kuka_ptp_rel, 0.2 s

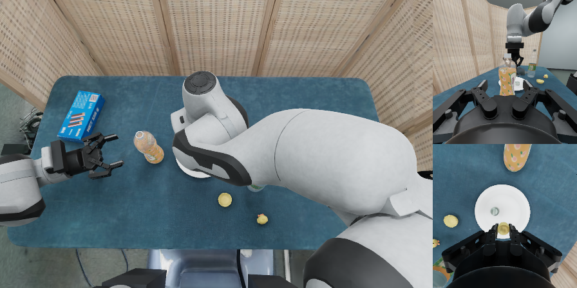R joints 0 27 28 -118 -20 140 -114, 525 17 100, 0 0 -100, 95 32 0, 26. L joints 41 32 -4 -130 -74 91 117, 466 289 139, 38 -92 -6, -92 -38 0, 85. Camera 228 -27 844, 36 1 -93, 4 -100 1

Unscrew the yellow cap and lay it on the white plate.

R: PTP_REL {A1 0.25, A2 1.18, A3 -0.55, A4 0.07, A5 -0.83, A6 0.99, A7 0.46}
R: GRIP(0.0)
L: PTP_REL {A1 -0.12, A2 0.04, A3 0.04, A4 0.05, A5 -0.09, A6 0.02, A7 -0.01}
L: GRIP(84.9)
